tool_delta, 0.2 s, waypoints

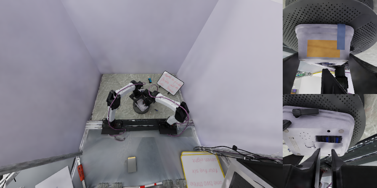R 62 840 351, -14 97 17, 64 22 -73, 18. L 6 852 401, 13 98 -16, 75 1 66, 84. Camera 972, 3 87 50, 100 -3 0

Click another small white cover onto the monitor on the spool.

R499499493502500500494 L515492525509506498459
